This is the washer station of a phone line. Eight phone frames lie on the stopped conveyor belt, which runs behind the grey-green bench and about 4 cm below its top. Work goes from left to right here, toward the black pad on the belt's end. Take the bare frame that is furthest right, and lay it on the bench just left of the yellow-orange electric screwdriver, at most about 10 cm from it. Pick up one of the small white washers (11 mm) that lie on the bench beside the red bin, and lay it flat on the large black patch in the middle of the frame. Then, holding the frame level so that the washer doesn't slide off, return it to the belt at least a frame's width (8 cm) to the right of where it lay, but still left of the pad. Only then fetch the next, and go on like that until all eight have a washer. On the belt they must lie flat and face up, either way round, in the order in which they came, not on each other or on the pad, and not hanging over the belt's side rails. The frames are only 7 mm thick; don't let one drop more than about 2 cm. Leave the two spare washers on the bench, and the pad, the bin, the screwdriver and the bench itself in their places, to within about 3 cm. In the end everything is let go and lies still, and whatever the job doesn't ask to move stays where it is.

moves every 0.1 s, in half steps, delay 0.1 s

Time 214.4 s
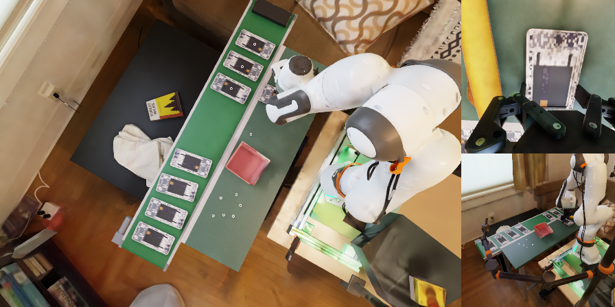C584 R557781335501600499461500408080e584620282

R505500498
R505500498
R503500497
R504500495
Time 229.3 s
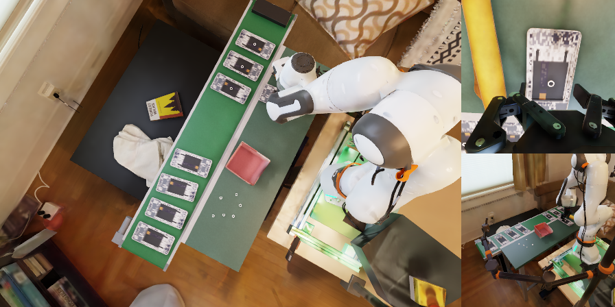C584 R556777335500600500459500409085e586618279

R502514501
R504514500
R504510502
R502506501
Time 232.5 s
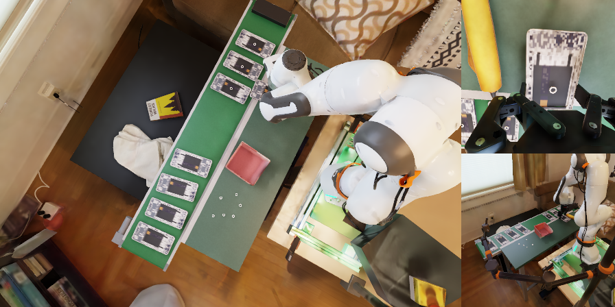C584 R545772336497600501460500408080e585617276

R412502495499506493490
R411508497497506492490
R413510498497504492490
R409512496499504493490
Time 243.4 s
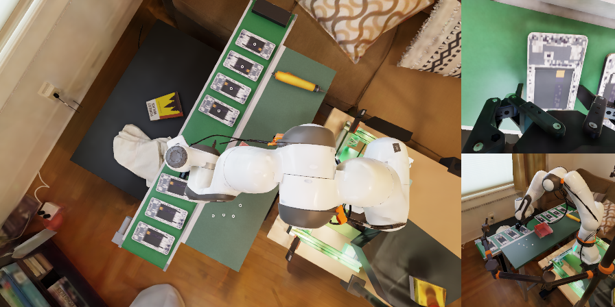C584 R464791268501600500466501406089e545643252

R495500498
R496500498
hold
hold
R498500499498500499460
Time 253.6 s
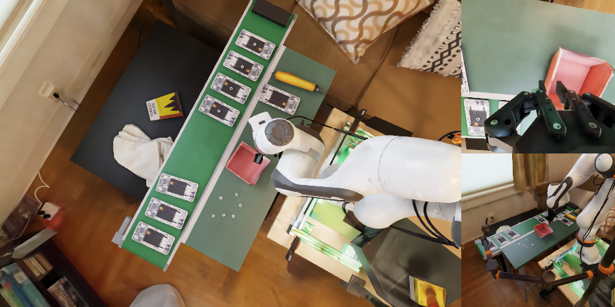C584 R533751279500600500462500408027e613607244

R484484405
R490486425
R489488423
R485488421
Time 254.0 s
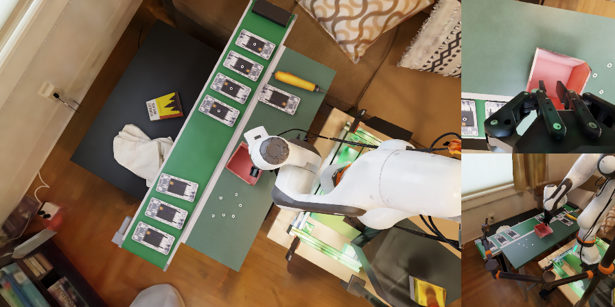C584 R530751269499600500462500408027e614607242

R478490409
R481490426
R478496424
R477502421
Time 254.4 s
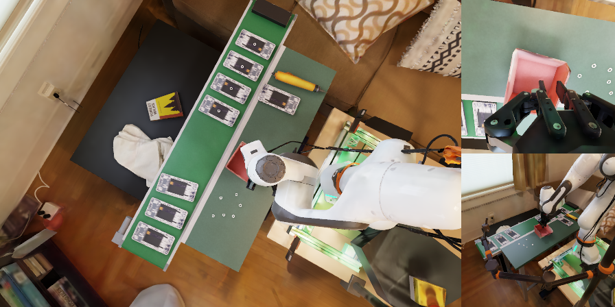C584 R527750257499600501462500408027e614607240

R471508410497504497500
R477508426
R475514425
R471522423
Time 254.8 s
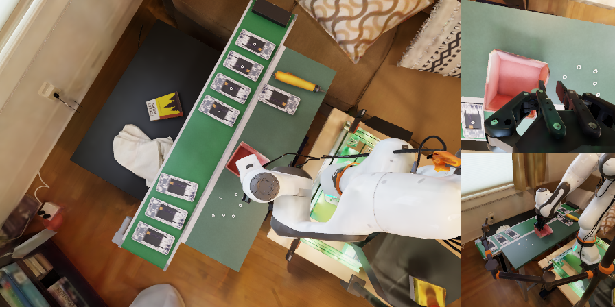C584 R523751246499600500462500408027e611607240

R466528414
R472524430
R473538435
R472550441
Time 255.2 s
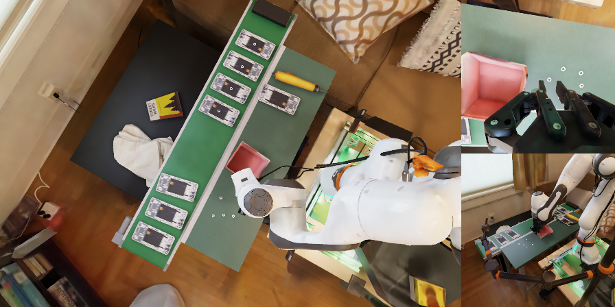C584 R520754237499600499461499408027e605608240

R472562437
R479552451
R483558464
R486556478
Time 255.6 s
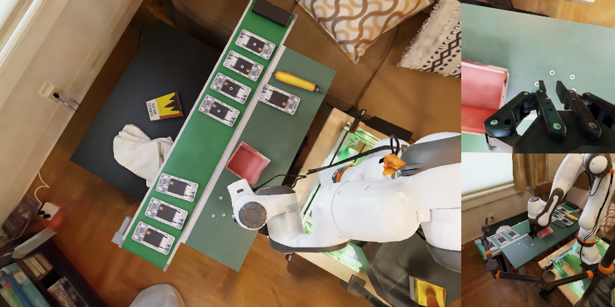C584 R517761228499600499461499408027e593610242

R488556488
R490552493
R490546498
R492538499
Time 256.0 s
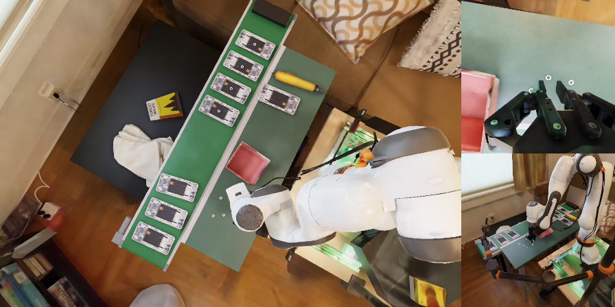C584 R516769225500600499461498408027e583612245

R493530497
R495522498
R496518500
R495518502
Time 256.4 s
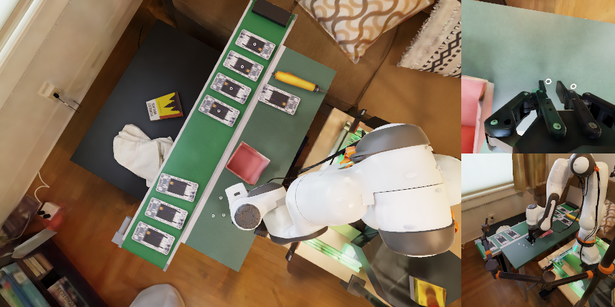C584 R516773224500600498461498408027e577615247

R496514505
R496514505
R496514505
R496510505
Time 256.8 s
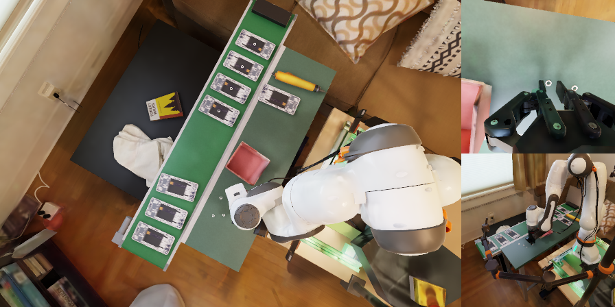C584 R516776224500600498461498408027e575616247

R496506505
R496504505
R498502505
R498500505
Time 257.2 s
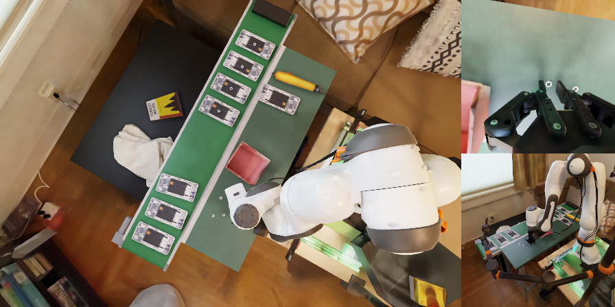C584 R515777224500600498460498408027e574617247

R498500505
R498500504
hold
hold
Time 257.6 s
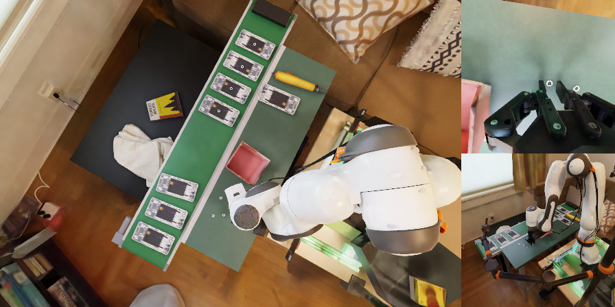C584 R515777225500600499460499408027e573617247

hold
hold
hold
R498504499503500499495
R495508498503500499495
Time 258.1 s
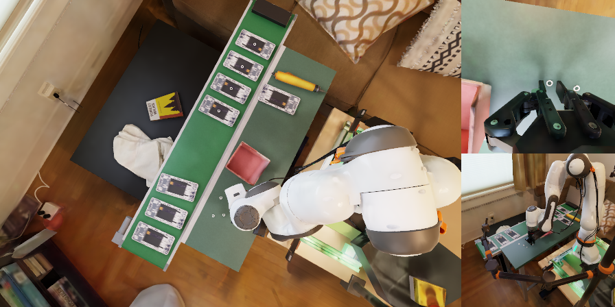C584 R515777225500600499460499408027e573617247

R495510498
R496512498
R498512499
R500512500
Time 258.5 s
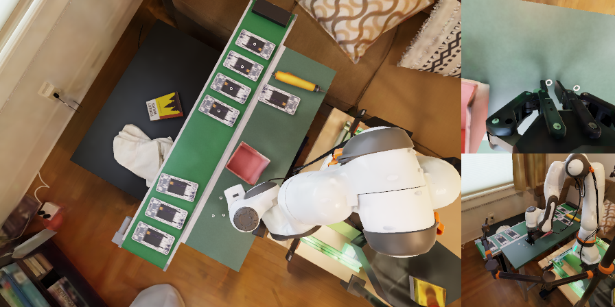C584 R514777224499600500460500408022e572617246

R500512500
R499510497
R499508497
R499508497
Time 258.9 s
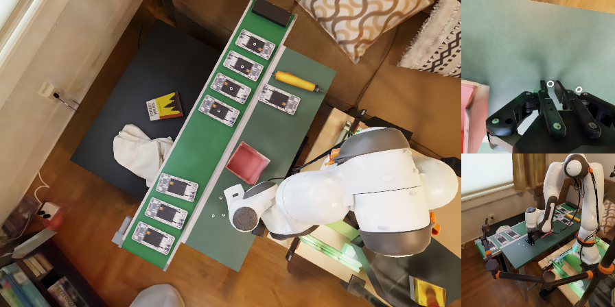C584 R514779225500600501460501408022e571618246

R499508497
R499510497
R499510497
R499512497
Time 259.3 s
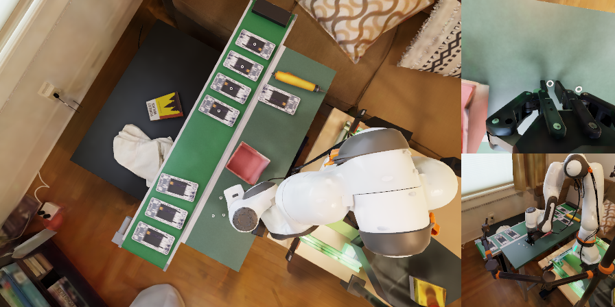C584 R514779225500600501460501408022e571618246

R500500500
R500500500500500500500
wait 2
R500500500500500500478
R500500500500500500478
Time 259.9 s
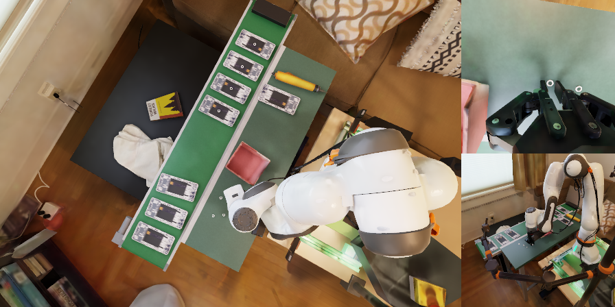C584 R514779225500600501460501408022e571618246

R500500500500500500482
R500500500500500500491
R500500500500500500491
R500500500500500500491
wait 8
R500484500
R500468500
R502450501
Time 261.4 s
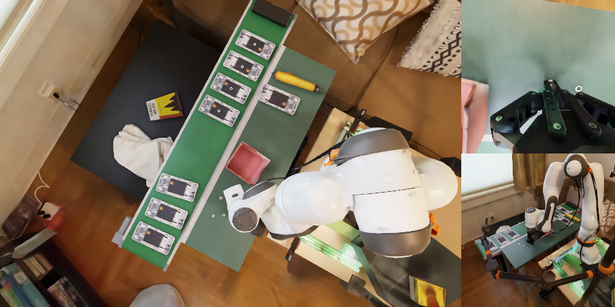C584 R514779225500600501460501408009e572618246

R504434502
R512398521
R523368541
R537376568
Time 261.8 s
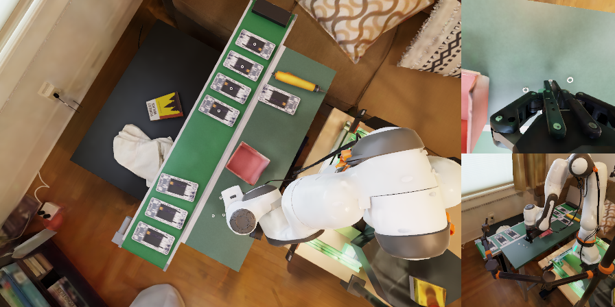C584 R512773224500600500459500409009e576616245

R549394586
R559418597
R555448578
R553464581
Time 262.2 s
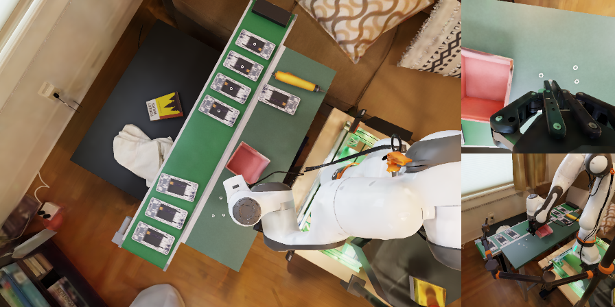C584 R514757232500600501459500409009e595609243

R551474585
R551478596
R544480582
R546484582
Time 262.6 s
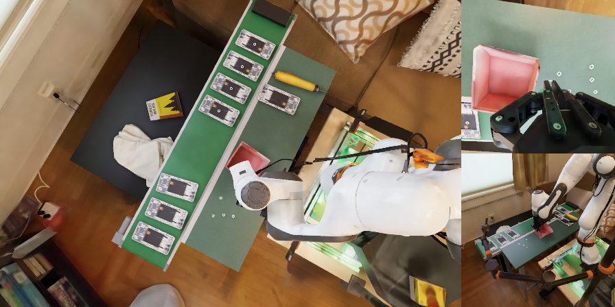C584 R519753245500600502460501409009e605607242

R546488582
R551492591
R545492575
R546496578
